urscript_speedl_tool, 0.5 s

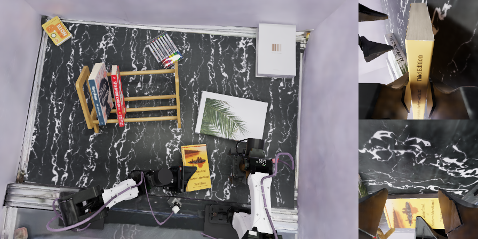R 203 1176 -32, -4 100 0, 1 0 -100, 82. L 49 1186 -51, 86 51 -4, -51 86 -7, 19. Camera 1231, 0 99 13, 100 0 0

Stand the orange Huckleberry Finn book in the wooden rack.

speedl(in_tool([0.000, 0.001, -0.001, -0.01, 0.00, -0.01]), a=5) # right
rq_move(34) # right
speedl(in_tool([0.002, 0.005, -0.006, -0.04, 0.01, -0.02]), a=5) # left
rq_move(255) # left
